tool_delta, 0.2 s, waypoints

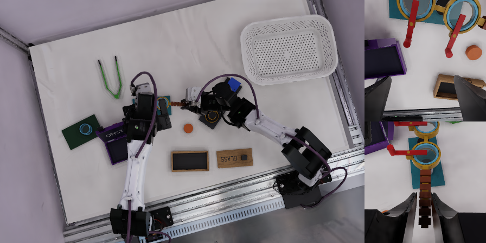R 5 1214 169, -94 33 5, 5 1 100, 15. L -107 1175 96, -5 96 29, 98 -1 22, 86. Camera 1322, 0 100 9, 100 0 0

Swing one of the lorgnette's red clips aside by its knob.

R496503509511500499485 L520501513498504509501
